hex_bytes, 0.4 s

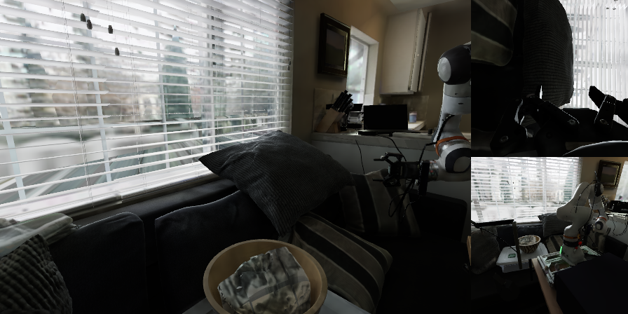R 602 275 981, -94 5 34, -6 -100 -1, 87. Camera 376, 0 20 98, 100 2 0

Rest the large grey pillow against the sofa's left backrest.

5F56377406876F094D004
